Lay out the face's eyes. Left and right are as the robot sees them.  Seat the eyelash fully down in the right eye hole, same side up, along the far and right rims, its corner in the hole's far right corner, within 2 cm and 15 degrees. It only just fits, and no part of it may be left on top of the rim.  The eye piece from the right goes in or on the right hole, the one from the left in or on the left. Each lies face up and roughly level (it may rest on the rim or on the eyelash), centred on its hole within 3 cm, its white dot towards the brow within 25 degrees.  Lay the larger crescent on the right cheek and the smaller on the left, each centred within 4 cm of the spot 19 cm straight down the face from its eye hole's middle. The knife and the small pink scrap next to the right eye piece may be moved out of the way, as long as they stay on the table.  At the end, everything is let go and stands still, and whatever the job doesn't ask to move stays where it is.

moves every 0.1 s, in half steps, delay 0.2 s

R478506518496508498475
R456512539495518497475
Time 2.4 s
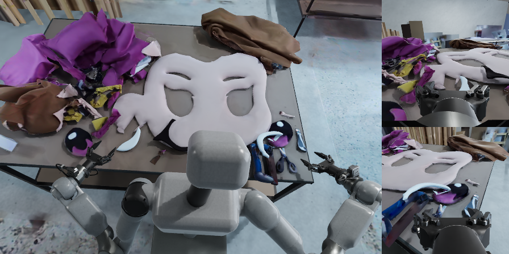C560 R658769367463556574590502544090e628746243 L405769382542525587590498457090e429787260

R457508528497510496481e488480479
R451502522496508498494e494466477
R447508525487514498500
R429502531488514496500
R428494533493512496500e508406475
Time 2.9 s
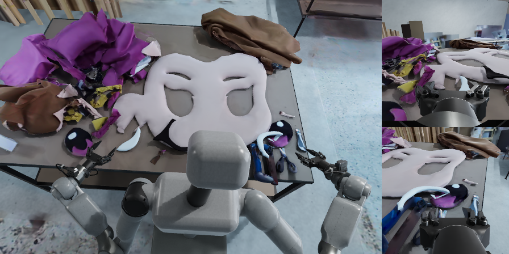C560 R651770374473560575595502532066e626742239 L405769382542525587590498457090e429787260

R425500525490512497500
R427510517484512496500
R423512520487510496500e519390507
R423514520488508496500
R420514521492506498500
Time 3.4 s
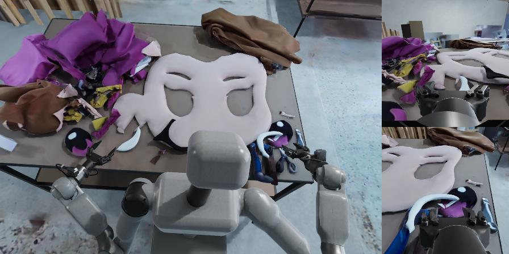C560 R635768383486565575599502517065e628724236 L405769382542525587590498457090e429787260

R424516523495506497500e525458530
R428520520496506498500e526460533
R437522515498504499500
R446518514498502499500
R456516512e518468531
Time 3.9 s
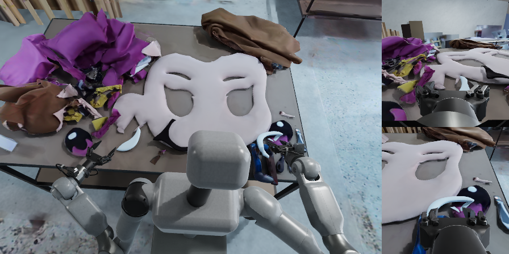C560 R619772388494568573600501507065e633711242 L405769382542525587590498457090e429787260

R463514511500500500500e514456529
R474516503
R475514501498500499500
R482506505e506474519
R482506505500502500500e506468519
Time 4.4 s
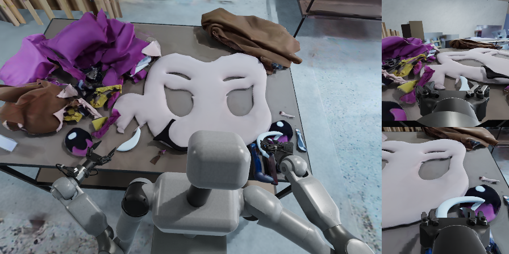C560 R612775391496569573600500505065e638706249 L405769382542525587590498457090e429787260

R487510500
R482510500
R485506504
R487504503e505480513
R491502500e500478509
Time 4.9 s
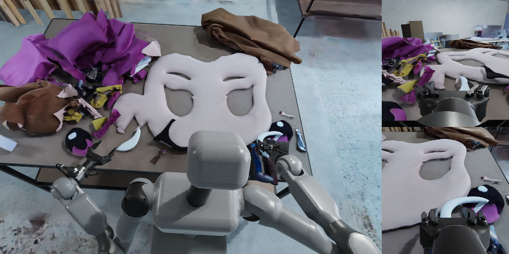C560 R609776392498568573600499504065e639702252 L405769382542525587590498457090e429787260

R496504496
R498502499
hold
hold
hold
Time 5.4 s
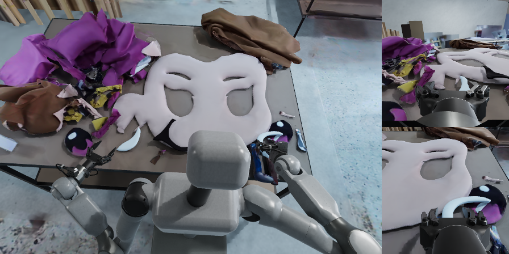C560 R608776392497569573600500504065e640700254 L405769382542525587590498457090e429787260

hold
R498514504
R497526505
R498534504
R498528504499500502500
R499522502
R502520501
R502518501
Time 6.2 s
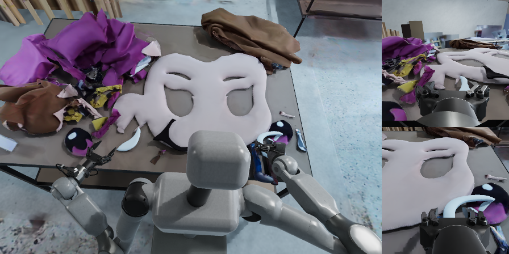C560 R607781394497568573600500504065e642700257 L405769382542525587590498457090e429787260

R501516503500498500500
R501516503
R502516501
R503512499
R503506499
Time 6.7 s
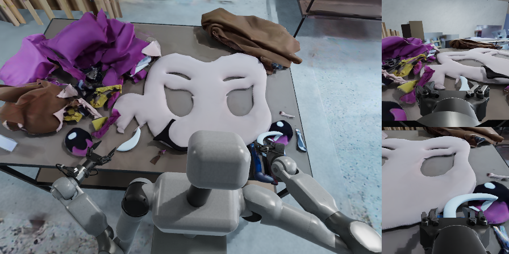C560 R606784395495568574600501505065e643700259 L405769382542525587590498457090e429787260

R503502499
hold
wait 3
R503502499500500500460
R503502499500500500460
R503500499500500500460
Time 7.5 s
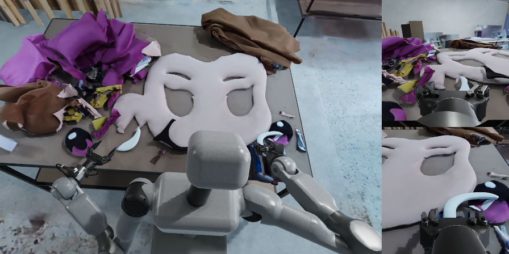C560 R606785395496568573600501505061e643700260 L405769382542525587590498457090e429787260

R500500500500500500463
R500500500500500500473
R500500500500500500473
R500500500500500500473
hold
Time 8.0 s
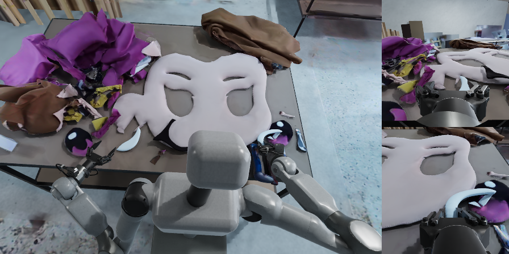C560 R606785395496568573600501505027e643700260 L405769382542525587590498457090e429787260

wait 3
R499468502501498498490
R498438504501496498490
R491438513504482497490
R487458518504468497490
R495484520502466496490
R496494521504466496490e505482521
R491504518502464496490e510480529
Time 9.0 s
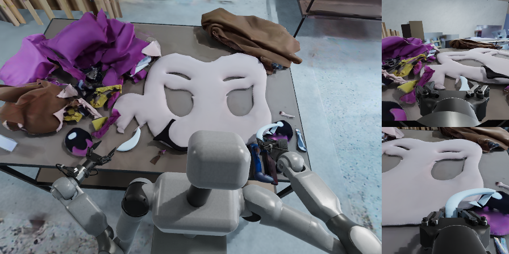C560 R603776396484568571598500522027e642700257 L405769382542525587590498457090e429787260

R491510513499464497490
R489506517501466498490
R488504519501466498490
R487504518501464498490
R486504520503464499490
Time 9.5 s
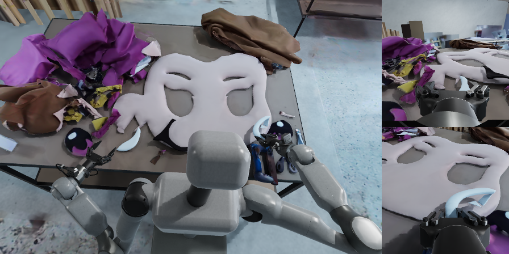C560 R600777399463568564585497552027e645699264 L405769382542525587590498457090e429787260

R486504520503464499490
R484504519501462498490
R483502521503462499490
R482502522503464499490
R483504521502464501490
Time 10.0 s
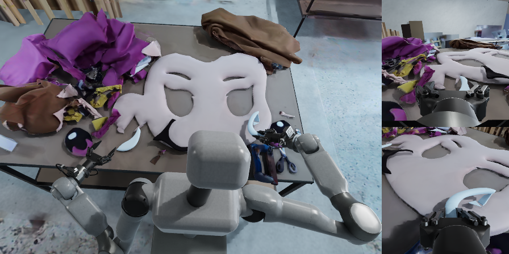C560 R596778402445568548563495578027e650706276 L405769382542525587590498457090e429787260

R480502522502462501490
R482504522503464499490
R478500522504464500490
R478498522504462502490
R479496525504462502490
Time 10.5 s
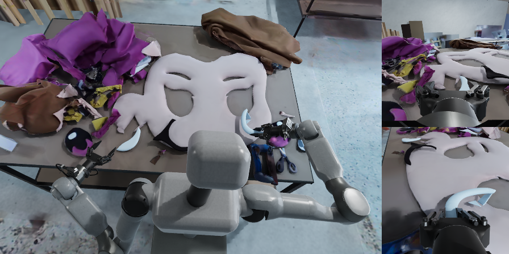C560 R593780405433569528533494594027e653717293 L405769382542525587590498457090e429787260

R478500527504464500490
R476502526504464500490
R481510520502478501490
R488514516502492501490
R496516504
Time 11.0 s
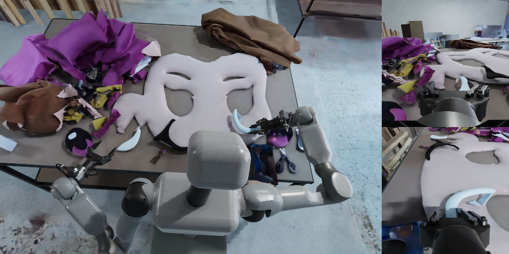C560 R589782409428569507502492600026e652729311 L405769382542525587590498457090e429787260

R498516499e501490503
R498516499e501488503
R502512501
R501508503502498501490
R499510502
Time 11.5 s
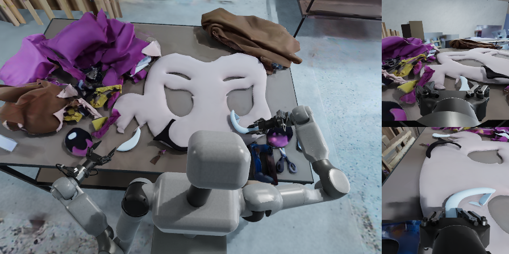C560 R588786410428569505500492600026e651729314 L405769382542525587590498457090e429787260

R497510501
R498508499
R498504499
hold
hold
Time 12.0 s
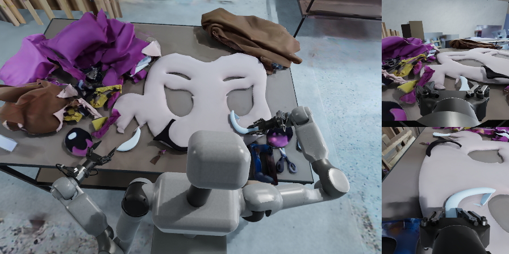C560 R588788410428569505499491600026e651730315 L405769382542525587590498457090e429787260

R498502499500500500519
R498502499500500500519
R498500499500500500517
R498500499500498500506
hold
hold
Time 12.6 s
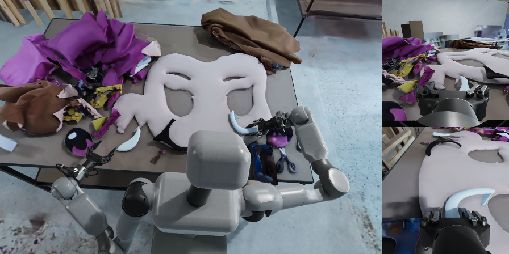C560 R588788410428569505499491600043e651730315 L405769382542525587590498457090e429787260

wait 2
R509470500
R517440497
R487438498501504498500
R453454492499508497500
R445474484
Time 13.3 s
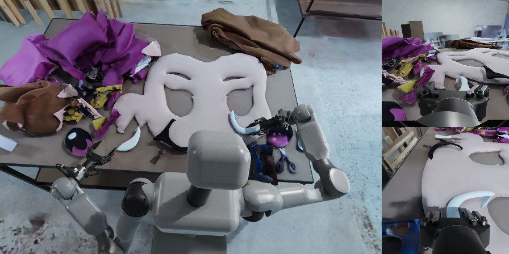C560 R589782409428569504499493600044e651729315 L405769382542525587590498457090e429787260

R445488484502500496500
R438500485500504496500e504484493
R426506479498502495500e502486496
R455502482
R454498484499496497500
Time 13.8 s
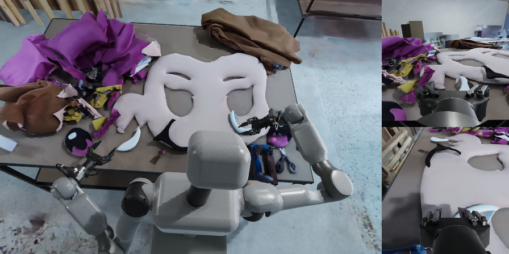C560 R575779406431572507504494600044e652727313 L405769382542525587590498457090e429787260

R442502482500496496500
R423504475498494495500
R451502482
R450500484499494497500
R442502482498492495500
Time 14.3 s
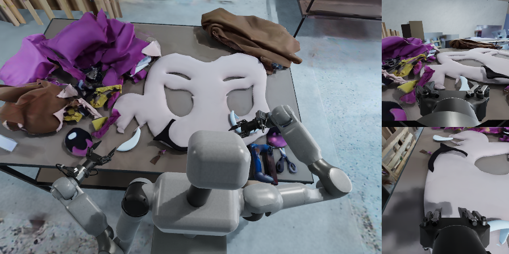C560 R561780402433574504502496600044e651726316 L405769382542525587590498457090e429787260

R424500473498488495500
R450498484500492496500e493492528
R450498484500494496500e493488528
R440500481501494494500
R422498472501490494500
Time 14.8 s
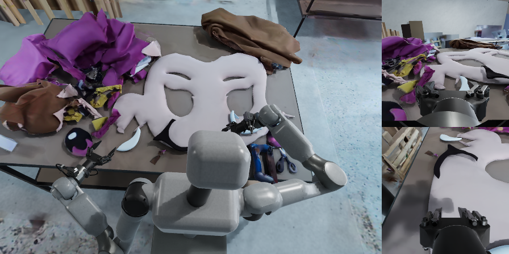C560 R549781398436577500497497600044e649727323 L405769382542525587590498457090e429787260

R451500482500492496500
R450500484500494496500
R442502482499496493500e481486547
R424502473499492493500e475480559
R453498483500494496500
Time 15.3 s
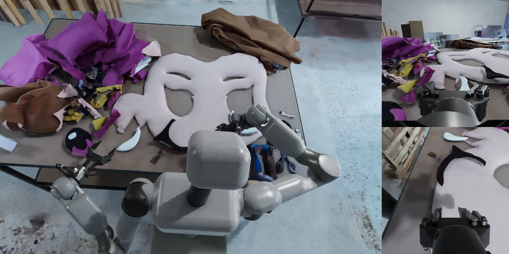C560 R536781394440580497493498600044e646727331 L405769382542525587590498457090e429787260

R451498482502494496500
R440502481501496494500
R421502470499492493500e461414565
R457502483501494494500
R460500487502494492500
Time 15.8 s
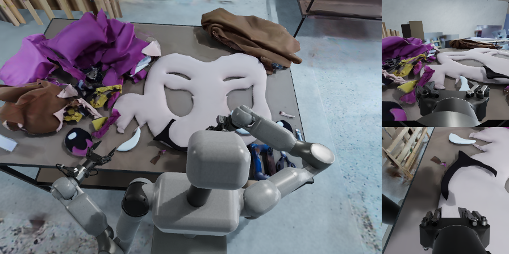C560 R521782389444583494490500599044e640721343 L405769382542525587590498457090e429787260

R447502485499496493500e456432547
R446504482502494492500
R457504488501494494500
R474502489
R485510495e478460513
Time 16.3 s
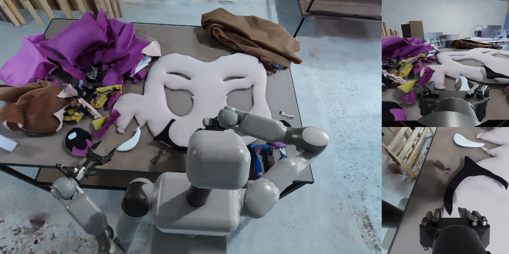C560 R509783386448585493486500599044e631705354 L405769382542525587590498457090e429787260

R487516498e479458510
R490518497
R490514497
R491512496e480470508
R491512496501500498500e477458506
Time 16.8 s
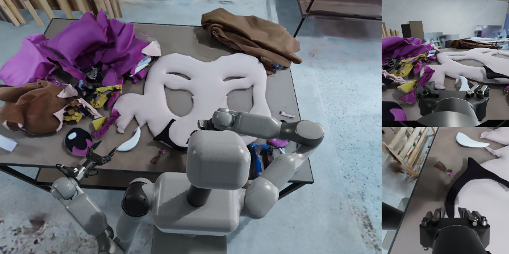C560 R504786385450586492485500599044e626698358 L405769382542525587590498457090e429787260

R496510500
R493508496
R492510494e479468505
R495508493e476456504
R503504499
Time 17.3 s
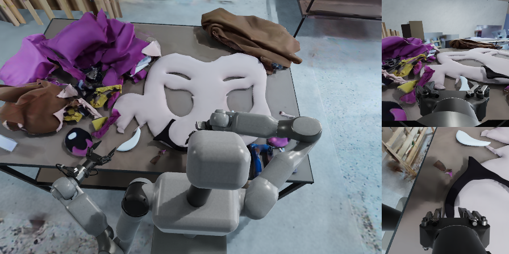C560 R502789384450586493485500599044e623693359 L405769382542525587590498457090e429787260

hold
hold
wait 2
R499504497
R499508497
R500512496e480472504
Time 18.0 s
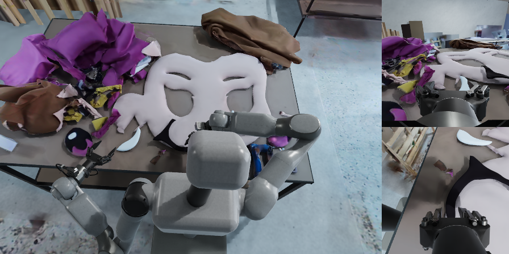C560 R502789384450586493485500599044e620688360 L405769382542525587590498457090e429787260

R500510496e477464502
R505510498
R501510498
R499512497e482482505
R499514497e478478505
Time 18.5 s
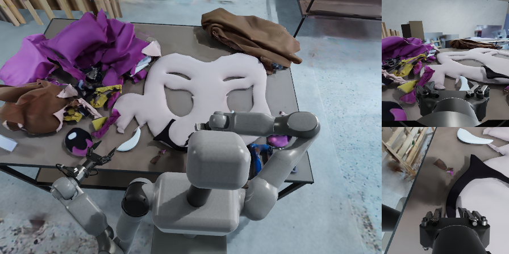C560 R502791384450586493485500599044e617684360 L405769382542525587590498457090e429787260

R504514500
R504512500
R500500500
hold
hold
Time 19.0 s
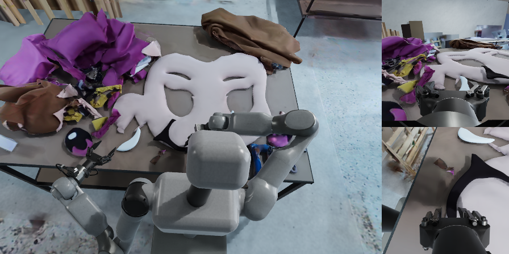C560 R501793383450586493485500599044e615681360 L405769382542525587590498457090e429787260

hold
hold
R502500501500500500460
R502500501500500500460
R501500498500500500466
R501500498500500500476
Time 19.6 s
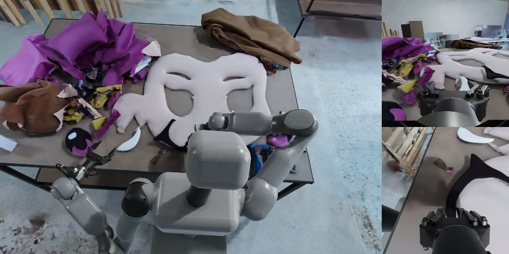C560 R501793384450586493485500599029e614681360 L405769382542525587590498457090e429787260

R501500498500500500476
R501500498500500500476
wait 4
R503470508504504502490
R507442517505508503490
R512448539511520505490
R520472555517530506490e526478461
R526488551517534506490e521480466
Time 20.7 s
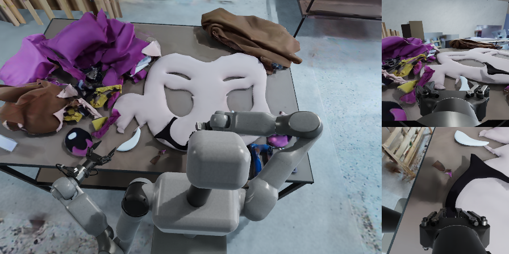C560 R503787386449586497490497599024e617679357 L405769382542525587590498457090e429787260

R531492551516534504490
R528492552515534505490
R526494551515534505490
R529496550514534507490e505492489
R529498550513534506490e498488495
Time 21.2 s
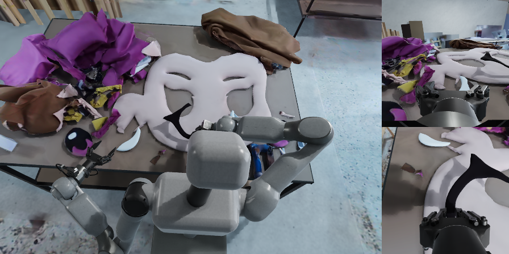C560 R509784401449582527521482596024e623677350 L405769382542525587590498457090e429787260

R534494557511534505490
R529490559510534507490
R532494561506536510490
R529492559506536510490
R532490565506538510490
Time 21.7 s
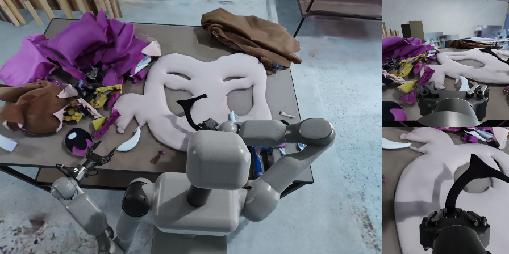C560 R518782415457575550551474582024e624678349 L405769382542525587590498457090e429787260

R530490566504536511490
R515496541501520507490
R519496543501522507490
R528494556502532510490
R533492568502536510490
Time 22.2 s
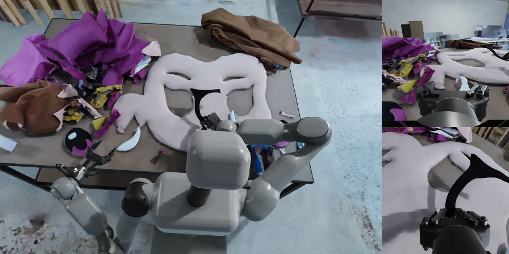C560 R525780429468571563573476564024e623681352 L405769382542525587590498457090e429787260

R532494565500536509490
R532494565497538510490
R533494563497538510490
R533494563497536510490
R532498561496536509490
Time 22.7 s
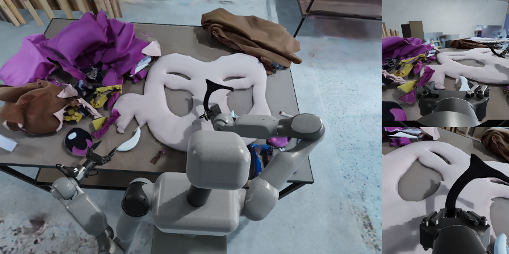C560 R535779444485569570591483537024e620683357 L405769382542525587590498457090e429787260

R533500559496538509490
R531500558496538509490
R531502555496536509490
R531504554496536509490e474528530
R533506550494538508490e475534532
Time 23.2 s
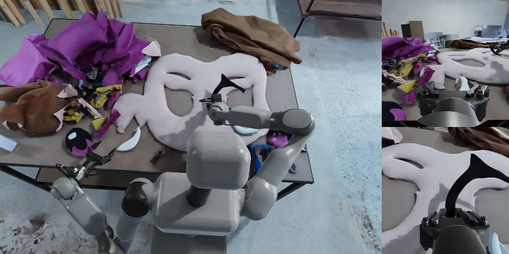C560 R544779457503572569599491506024e613686364 L405769382542525587590498457090e429787260

R531510549493538510490
R529512546493538510490
R532514543494538508490
R530514542494536508490e471554532
R531516540492536507490e472564533
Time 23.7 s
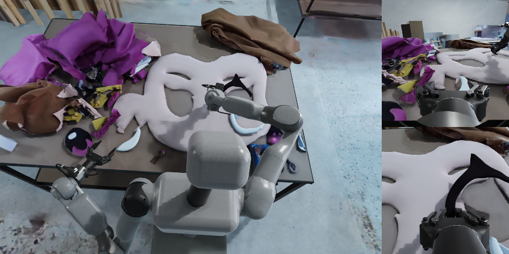C560 R554781468519577561596497473024e606692371 L405769382542525587590498457090e429787260

R528522538491538509490
R527522536491538509490
R513512524495522506490e473542518
R512510521497520505490e479548516
R513516518495522506490
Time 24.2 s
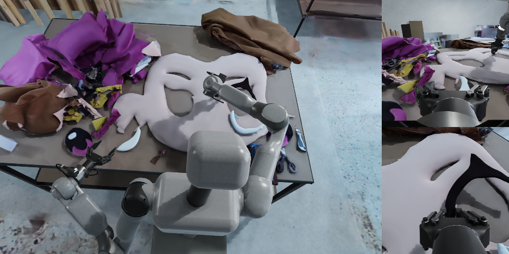C560 R562784477532582547584499445024e598702377 L405769382542525587590498457090e429787260

R519514521495522506490
R508508515496516504490
R505510512498512504490e482534509
R503514508499508502490e487540507
R501522503497508505490
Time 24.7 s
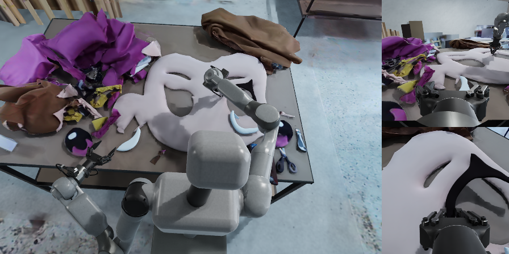C560 R567786482536584540574500433024e592709381 L405769382542525587590498457090e429787260

R503518504496508503490
R504512504497508501490
R502512505499506502490
R503512504498506504490e489522504
R501508503e492520503
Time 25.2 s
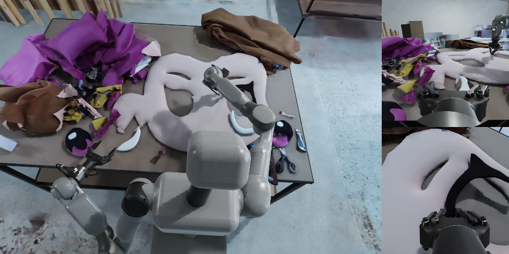C560 R568789483537585536570500429024e589714382 L405769382542525587590498457090e429787260

R496508498
R496504498
hold
hold
hold
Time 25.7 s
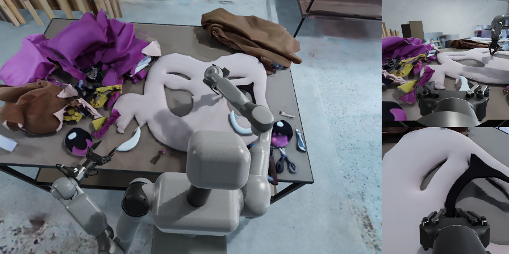C560 R568790484537586535569500427024e588717382 L405769382542525587590498457090e429787260

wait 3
R503506499
R503510499501502503490
R504512497502502505490
R503512499500500513490
R501514498499500520490
R505508498501500512490
R504504497e513514495
Re503512499
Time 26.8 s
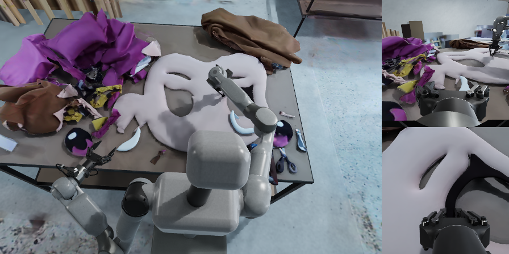C560 R568792484529589535568507427024e592718381 L405769382542525587590498457090e429787260

R496504498
hold
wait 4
R498500499499500502526
R500500500500500500526
R500498500500500500523
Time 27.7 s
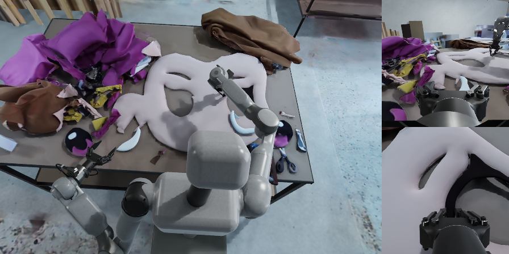C560 R568793483529589535568507427025e593720381 L405769382542525587590498457090e429787260

R499500502500500500509
R499500502
hold
hold
hold
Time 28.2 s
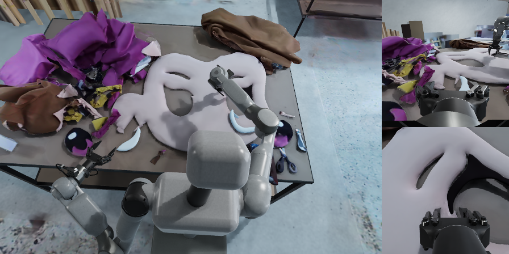C560 R569793483529589535568507427048e593720381 L405769382542525587590498457090e429787260

R498474499
R498450499
R499456502
R501478503
hold
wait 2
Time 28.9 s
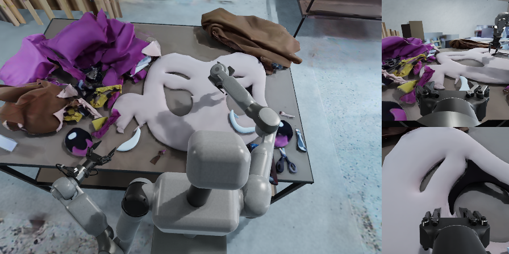C560 R568787483528589535568507427049e595717380 L405769382542525587590498457090e429787260

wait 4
R515482492504492497500
R529462481506484492500
R555462474511478487500
R566476466513472487500
R554492471509480491500
R555492469509482491500
R556488468511474487500
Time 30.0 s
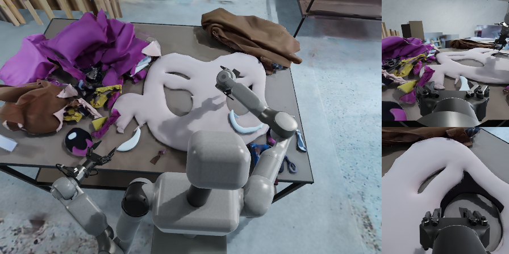C560 R577780478528584547580507441049e610714372 L405769382542525587590498457090e429787260

R550492471507480490500e563478449
R555492469510482489500e562476442
R559484467513474487500
R549492469507482490500
R551490465508484488500
